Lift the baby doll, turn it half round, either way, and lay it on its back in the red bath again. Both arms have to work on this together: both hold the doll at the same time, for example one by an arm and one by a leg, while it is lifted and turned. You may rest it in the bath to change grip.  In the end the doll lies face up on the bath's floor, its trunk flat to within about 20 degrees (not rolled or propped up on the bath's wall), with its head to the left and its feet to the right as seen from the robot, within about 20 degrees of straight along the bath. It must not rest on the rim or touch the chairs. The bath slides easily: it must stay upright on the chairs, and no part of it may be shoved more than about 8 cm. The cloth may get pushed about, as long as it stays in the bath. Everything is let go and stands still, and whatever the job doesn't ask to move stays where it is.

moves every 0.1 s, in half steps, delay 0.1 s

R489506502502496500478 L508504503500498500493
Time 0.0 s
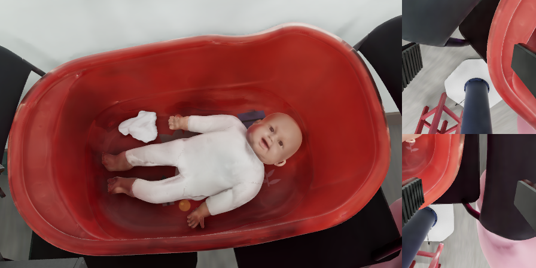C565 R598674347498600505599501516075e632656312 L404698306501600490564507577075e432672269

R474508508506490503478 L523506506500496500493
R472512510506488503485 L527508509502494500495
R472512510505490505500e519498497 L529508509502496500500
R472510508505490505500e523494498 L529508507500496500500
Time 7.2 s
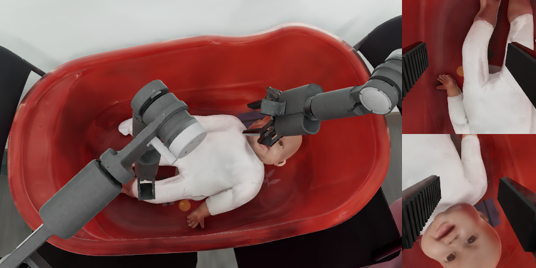C565 R520729368450582528514476596051e630670301 L467731334485599499486499599067e431669274

R474510510506492503500 L522514502500496502500
R472510508504492503500 L522516500500494502500
R477504506501494504500 L521512497
R478504509501496504500 L519512497
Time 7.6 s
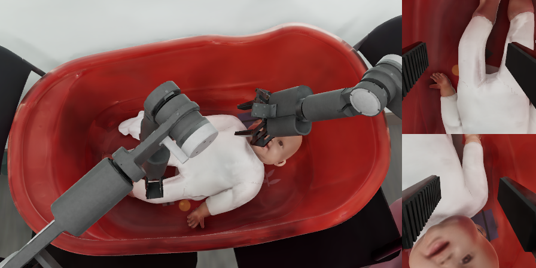C565 R516733368448581527508474596051e628671300 L470734335485599500482498598067e433668275

R476508510 L518516499
R474510510502498502500 L518518499498498500500
R472510510 L520518499
R472510510502498502500 L520518499500498500500
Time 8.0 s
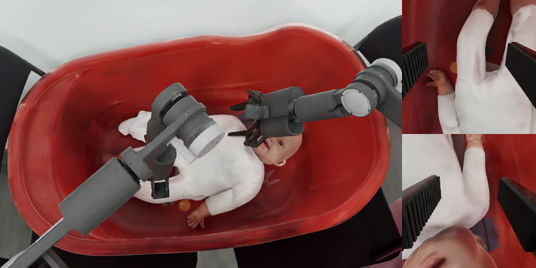C565 R512736370446580526506473596051e624672300 L472737336485599499481498598067e436667275

R472508510 L520518499
R472508510501498504500 L521518497
R478504509 L515514496
R482504509 L513512496
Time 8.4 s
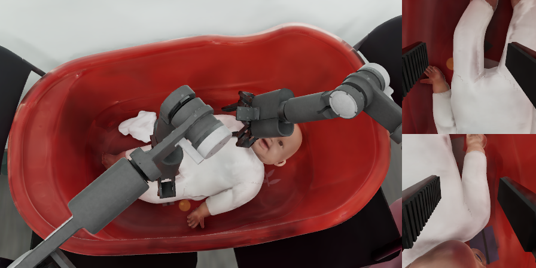C565 R509740371446580526504471596051e620672300 L474740338484599500480497598067e438667275

R480504511 L511514496
R480504509 L509516495
R483502507 L509514495
R482502509 L509514493
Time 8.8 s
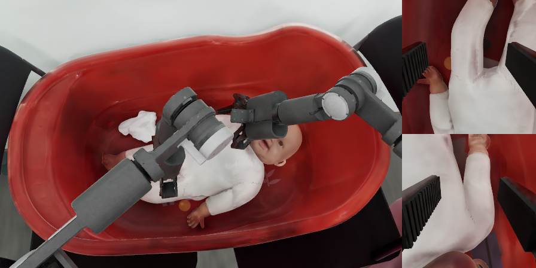C565 R506743371445580526504472596051e617673299 L475743338484599500480497598067e439667275

R484500510 L509512493
R485498508 L507510493
R487498508 L509510495
R487498508 L509508495
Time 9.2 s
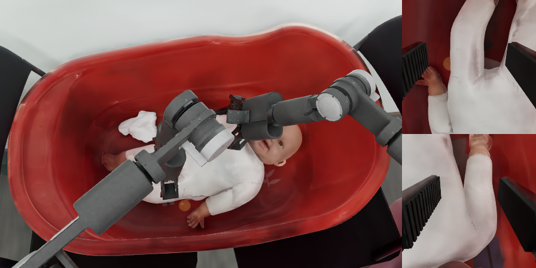C565 R504745371445580525504472596051e615673299 L475745338484599500479497598067e439667275

R488498508 L509508493
R487496506 L507508495
R489496506 L507506493
R488494508 L509506493
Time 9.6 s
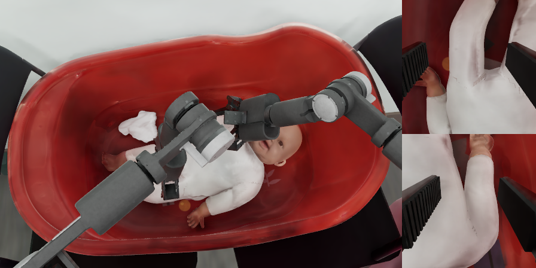C565 R503747372445580525504472596051e613673299 L475747339484599500479497598067e440667275

R490494509 L509506493
R491494507 L507504493
R491494507 L509504495
R491494507 L507506495
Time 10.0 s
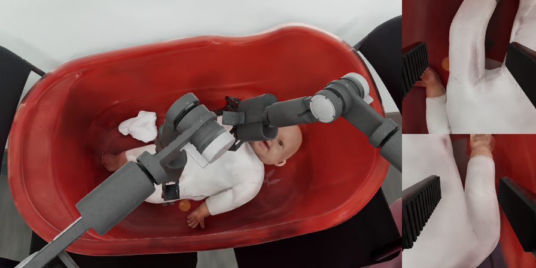C565 R502747372445580525504472596051e612673299 L476748339484599500479497598067e440667274

R491494507 L509504493
R491494507 L509504493
R490494509 L507504495
R490494509 L507504495
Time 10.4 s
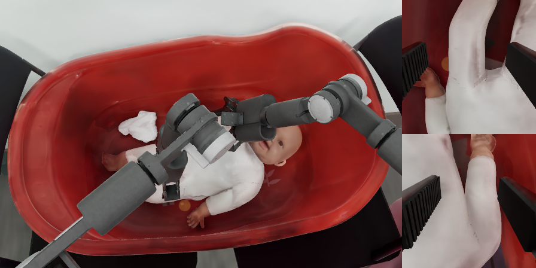C565 R502748372445580525504472596051e611673299 L476748339484599500479497598067e440667274

R491494507 L507504493
R491494507 L507504493
R491494507 L509504495
R493492507 L509504495
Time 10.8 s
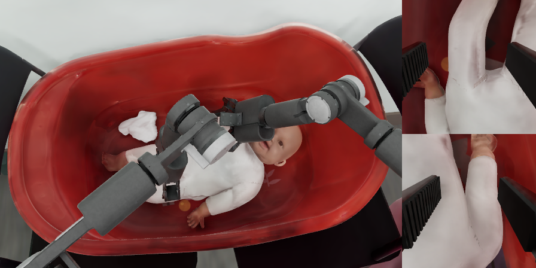C565 R501749372445580525504473596051e610673299 L476749339484599500479497598067e440667274

R493490507 L507502493
R493490507 L507500493
R495490507 L507500493
R495490507 L507502495
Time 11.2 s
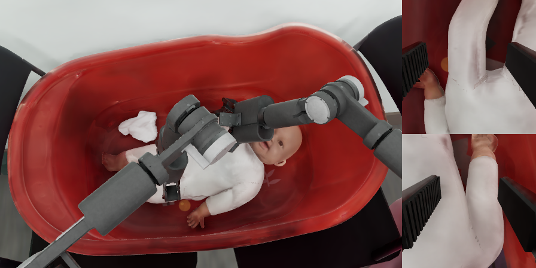C565 R501749373445580525504472596051e610673299 L476749339484599500480497598067e441667274

R497494506 L505502497
R498496502 L503500496
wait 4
R493508507502498498500 L502510500502498502500
R486516514 L502520500504498503500
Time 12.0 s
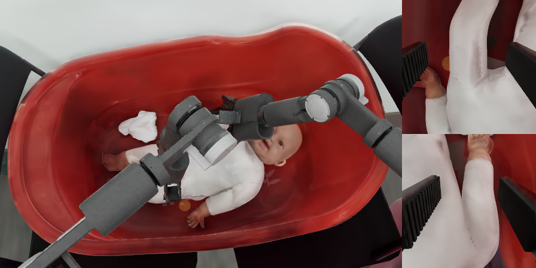C565 R500749374445580526504471596051e608673299 L477750338484599500480497598067e441668274

R482516513504500501500 L502524498504500501500
R480514513504500501500 L503526496506500501500
R485514508504500499500 L503520496
R485516508 L501522496
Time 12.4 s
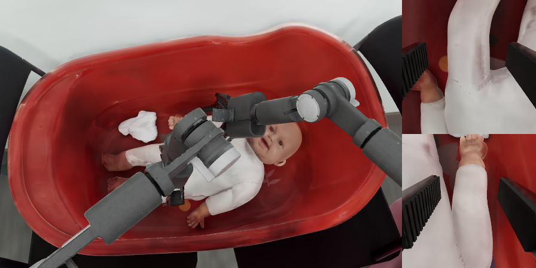C565 R496751377445578529504468595051e603671299 L478755338483599503480493598067e442670272

R484518510 L498522502502498502500e512512488
R482520509502500500500 L496524499e513514484
R480520509 L503526494502500498500
R483522507 L498526498
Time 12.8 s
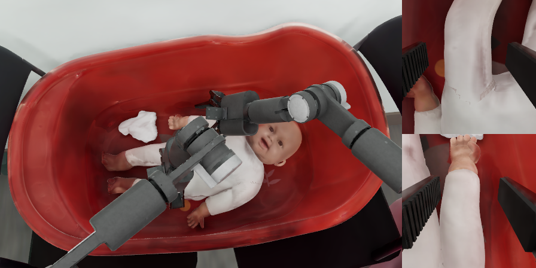C565 R493755381445578531504466594052e597670299 L477759338482598505479491597067e443672270

R485518506500498500500 L498524498
R485514506 L496520499
R485516504 L496520501
R485516504 L494520501
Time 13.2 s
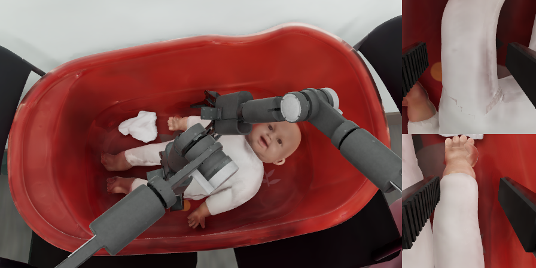C565 R490758383444577531503465594052e590667299 L477764339483598506479490597067e443673269

R488516502 L494520499
R488514502 L496516499
R490512500 L498516500
R492512499 L498514500
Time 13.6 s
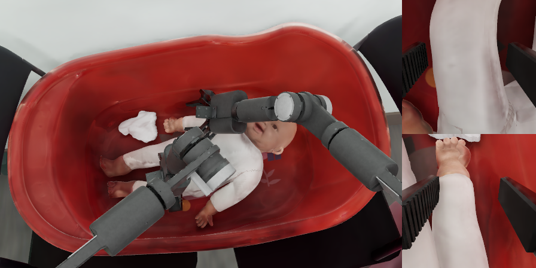C565 R487760384444577531503465594053e582662299 L476768340482598506479490597068e443673269

R494512499 L498510498
R494510497 L498508500
R495510495e480486501 L498508500
R497510493500502500495 L498504498500500502495
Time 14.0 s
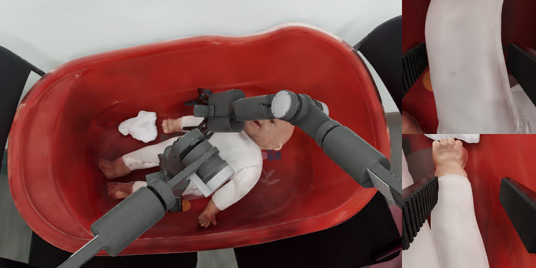C565 R486760385444577531503465594054e578658300 L476769340482598506479490597068e444673269

R497508491498502500495 L498502498500500502495
R503512492500498498495e496496499 L502502498500500500495
R501508494500500500493 L500500498500500500493
R503510494500500500495 L500502498500500500495
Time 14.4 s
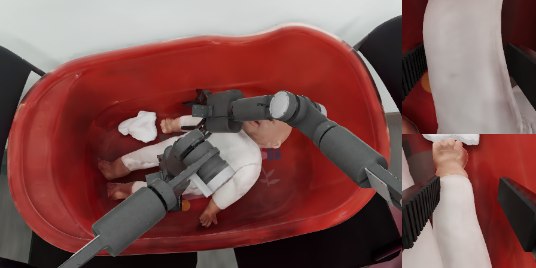C565 R485760385444577531503465594049e577657300 L475769340482598507478489597063e444673269

R503510494500500498493 L500502498500500500493
R503510494498500500493 L501502496498500500493
R503510494498500500495 L501502496498500500495
R500500500500500500493 L500500500500500500493
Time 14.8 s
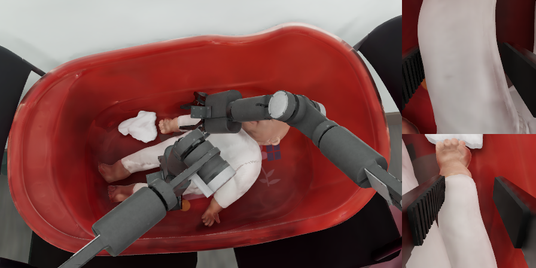C565 R485760384444577530503466594042e577657300 L476769340482598507478489597059e444673269

R500500500500500500493 L500500500500500500495
R512514500503500496493 L500500498500500500493
R514512502503500496493 L500502498500502500506
R509504497500500498495
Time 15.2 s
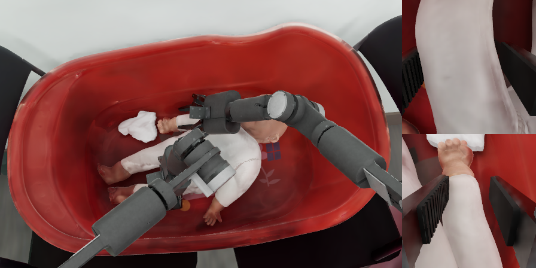C565 R484760383443577529503466594035e578659300 L476769340482598507477489597057e444673269

R519498497502500498493
R515500496502498498493
R512508500503498496495e514510498
R504504501500500498493
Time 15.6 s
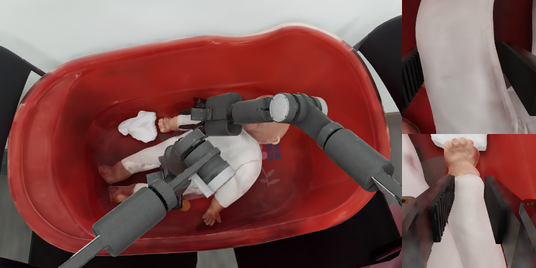C565 R485759382444577529503466594026e583663299 L476769340482598507478489597057e444673269

R504502501502500500493
R506502503502500500493
R506502503500500498493
R506502503500500498493
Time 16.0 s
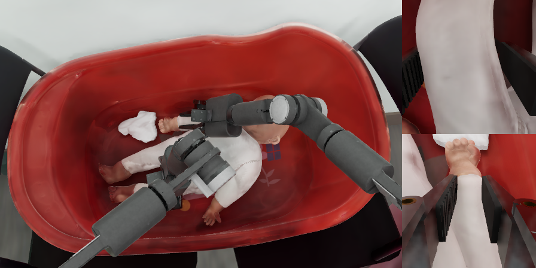C565 R485760381444577529503467594021e583663298 L476769340482598507478489597057e444673269

R504502503500500500493
R506504503500500500493
R506504503500500498493
R509498510502500498493
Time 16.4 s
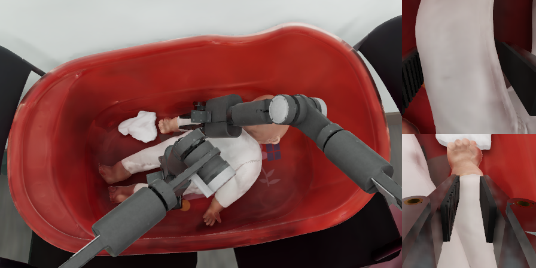C565 R485760381444578529502467594018e583663298 L476769340482598507478489597057e444673269

R506498503502500500495
R506500503502500500495
R506504501500500498506e497494504
R506502503e495492503
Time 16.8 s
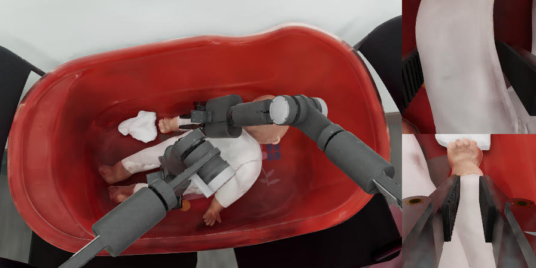C565 R485760381444577529503467594017e583664298 L476769340482598507478489597057e444673269

R506502503
R504502503
R504502503
R506502503
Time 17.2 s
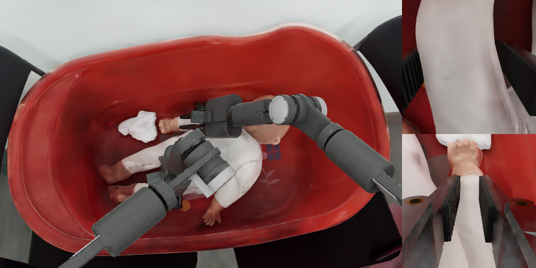C565 R485760381444578529502467594017e584663299 L476769340482598507478489597057e444673269

R506494503500500500514
R504484503
R508478503502500500505
R508474501
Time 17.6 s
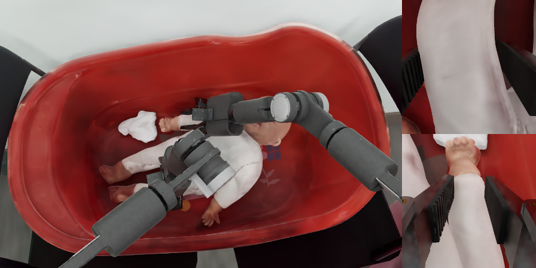C565 R486756382444577530503466594029e586664299 L476769340482598507478489597057e444673269

R508484501
R510486500498504498527 L500500498498500500514
R512480498495508495528 L500500498498500500514
R514476498497506495519 L500498502500498500511
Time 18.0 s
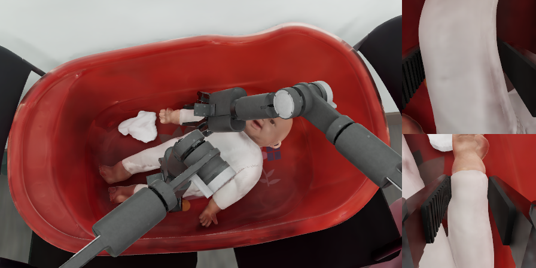C565 R488754381446579530505468595049e591665300 L476770338482598505479491597067e444673269

R514472498497508495500
R512480498496506497500
R515484496498506498500
R523488494497508495500
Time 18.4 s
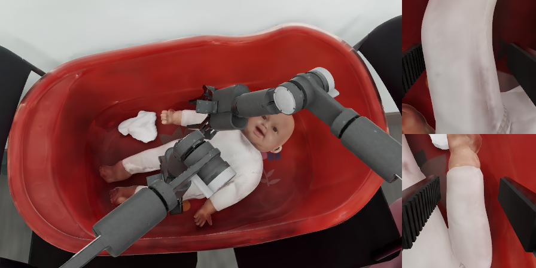C565 R491749380450581530511471595052e595665302 L476770339482598505479491597069e444673269

R526488492495506495500
R523490494494508497500
R521490495496508497500
R519492493498506498500
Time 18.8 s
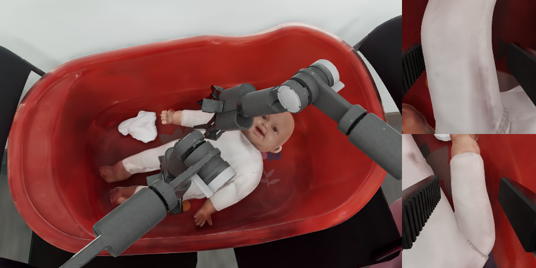C565 R496746378454583530515474595052e599665303 L476770339482598505479491597069e445673269

R517494495498504498500
R515498496496504497500
R515498496
R515500494498504498500
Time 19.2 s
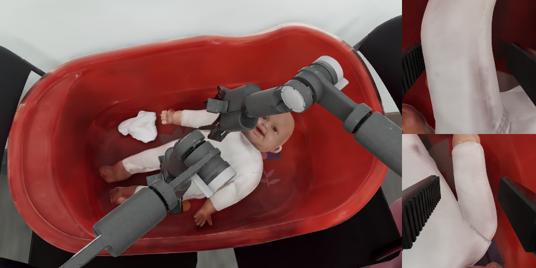C565 R498745377456585530518476595052e601665304 L476770339482598505479491597069e445673269

R515502496
R511500496498502498500
R511500496496504497500
R509500497
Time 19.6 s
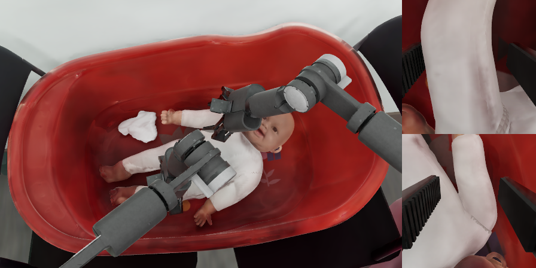C565 R501745376458586529520477595052e603665304 L476770339482598505479491597069e445673269

R509500497498502500500
R509500497
R508500499500504498500
R507500497
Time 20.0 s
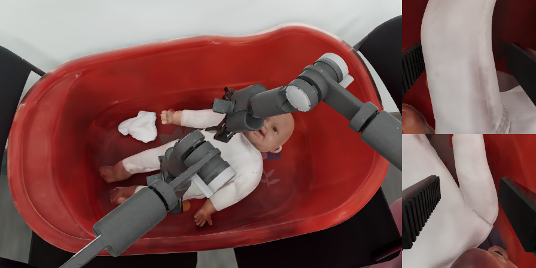C565 R503745376459586530522477595052e604665304 L476770339482598505479491597069e445673269

R505500497
R506502499498502500500
R506502499
R505500497
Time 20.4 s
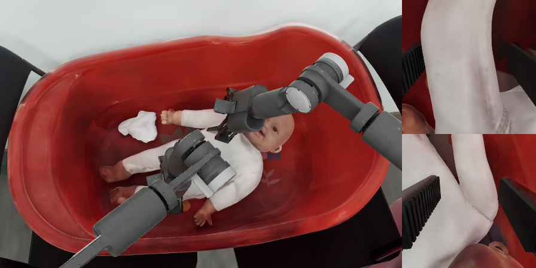C565 R503745376460587530522478595052e605665304 L476770339482598505479491597069e445673269

R507500497
R506500499498502500500
R506502499
R504500499
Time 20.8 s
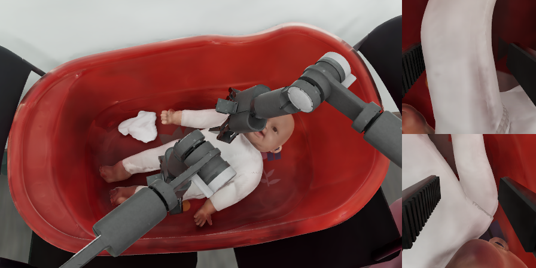C565 R505745376460587530523478595052e605665304 L476770339482598505479491597069e445673269

R505500497498502498500
R506500499
R502500498
hold
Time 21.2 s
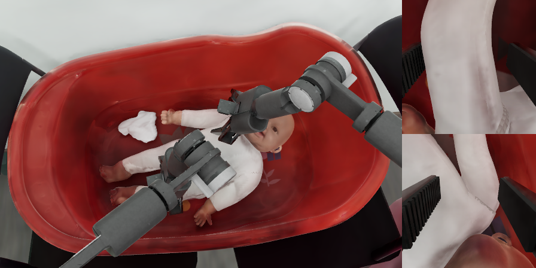C565 R506745375461588529524479595052e606665304 L476770339482598505479491597069e444673269

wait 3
L503502496495494491496
L508504491491488480500
L507502493492484476500
L503502494491486478500
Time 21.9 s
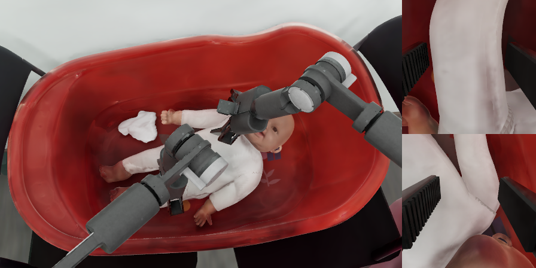C565 R505745375461588529524479595052e606665304 L478770337495600499470500595065e441673269

L501502494493488483500
L498500500497494493460
L498500500500498498460e487496506
L500500500500500500460e489496506
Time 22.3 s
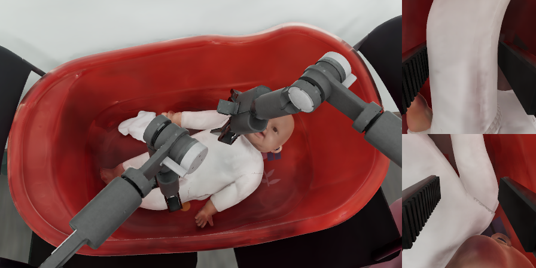C565 R505745375461588529524479595052e606665304 L478770337501600497466504594051e438673269

L494502501500500502460
L500500500500500500460
L500500500500500500460
L500500502500506500490
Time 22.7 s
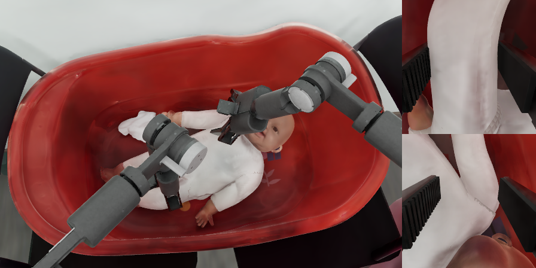C565 R505745375461588529524479595052e606665304 L478770337501600496466504594051e438673270

L497500506500514500490
L497500508500516500490
L497498508500514500490
L497498506500514500490e489484514
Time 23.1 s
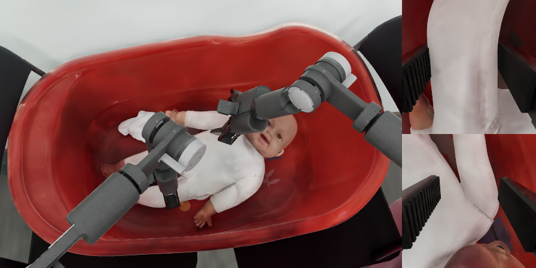C565 R505745375461588529524479595052e606665304 L478770338501600496476504597051e437671272

L497498504500510500490e487484514
L493500507500510502490
L495500505500512502490
L497498506500512500490
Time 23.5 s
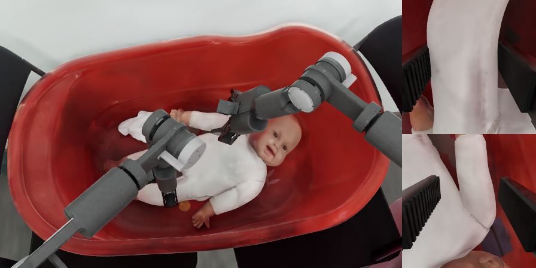C565 R505745375461588529524479595052e606665304 L478770339501600496482504598051e436669274

L497498506500510500490
L497498504500510500490
L499500504500512500490
L497500504500512500490
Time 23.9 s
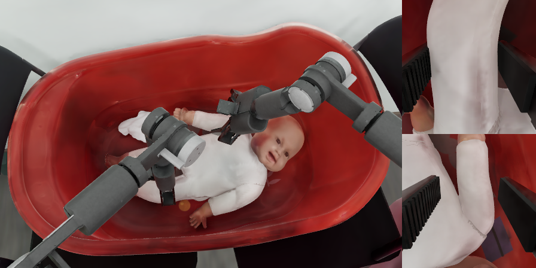C565 R505745375461588529524479595052e606665304 L477770340501600496490504599051e437668274

L499498506500510500490
L497500506500510500490
L497500504500512500490
L500500502500506500490
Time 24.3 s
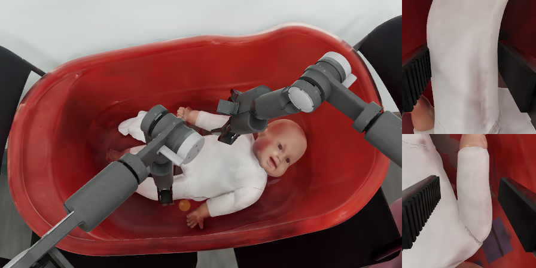C565 R505745375461588529524479595052e606665304 L476770341500600496497504600051e437667275

hold
hold
hold
R493506507500502498500
R482510511501504496500
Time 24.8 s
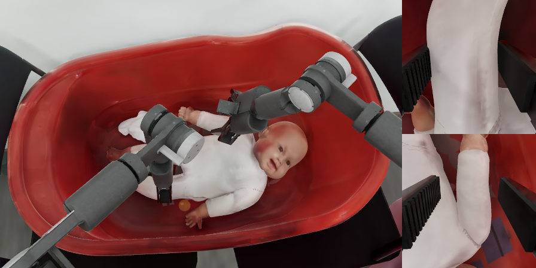C565 R506746375463588529524479595052e604665304 L476770341500600496498504600051e437666275

R479508507
R477508506500502498500
R480514511501504496500
R476514508501502496500
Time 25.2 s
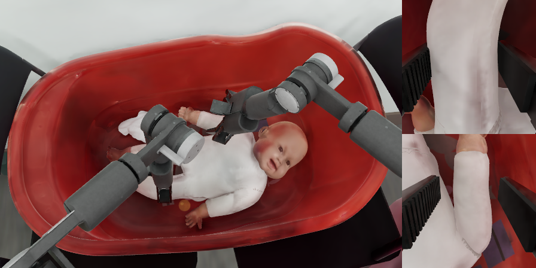C565 R502750378466589531526478594052e597663304 L476770341500600496498504600050e437666275

R483506505
R485510504
R487518508500502498500
R485522508
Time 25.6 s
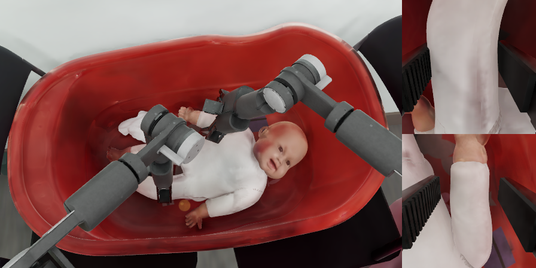C565 R500752379468589531527477594052e591661303 L476770341500600496498504600050e437666275

R487512504
R491512503
R491516507
R491514505
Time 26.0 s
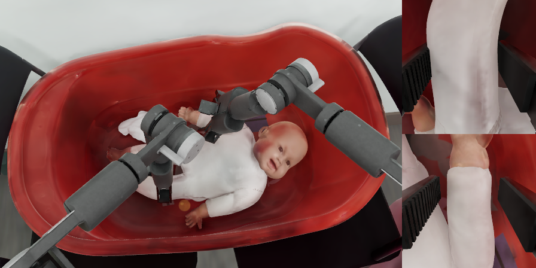C565 R498756380468589531527477593052e586659303 L476770341500600496498504600050e437666275

R491512503
R493514503
R493510503
R493508503
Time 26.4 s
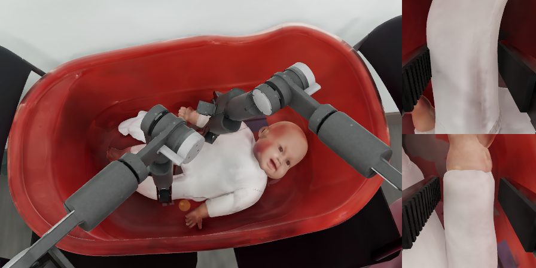C565 R497759381468589531527477594052e582657302 L476770341500600496498504600050e437666275

R493510503
R494506501
R496504499
R498504502
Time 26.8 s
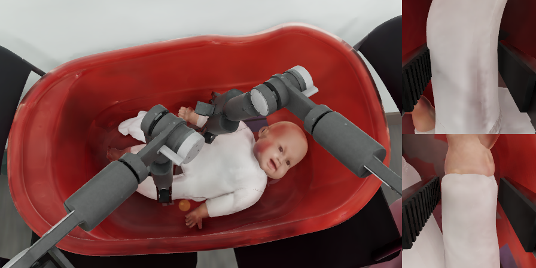C565 R496760382468589531527477594052e578655302 L476770341500600496499504600050e437666275

R498504502500500500495
R496500499500500500495
R498498500500500500493
R498498500500500500493
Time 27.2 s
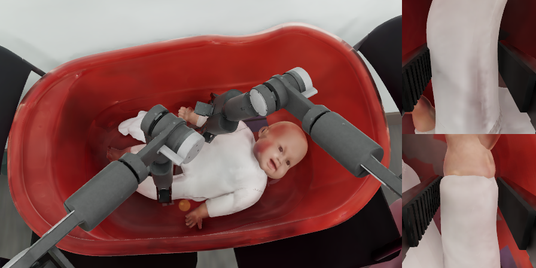C565 R496761382468589531527477594046e577654302 L476770341500600496499504600050e437666275

R500500500500500500493
R500500500500500500493
R500500500500500500493
R500500500500500500493
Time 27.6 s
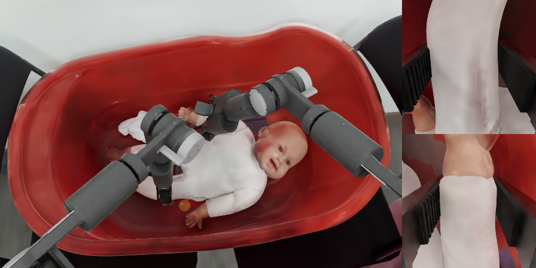C565 R496760382468589531527477594036e577654302 L476770341500600496499504600050e437666275

R498500500500500500493
R500500500500500500493
R500500500500500500493e506506499
R500500500500500500495
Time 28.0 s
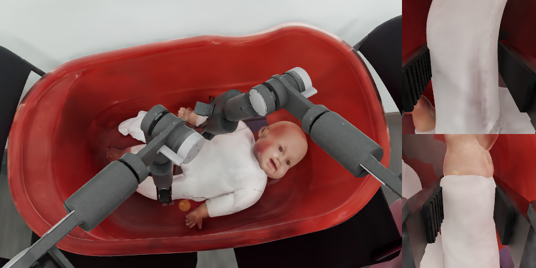C565 R496760382468590531526477594032e577654302 L476770341500600496498504600050e437666275

R498500498500500502495
R504490503502504500506
R505480505504510499500
R508474503506512499500
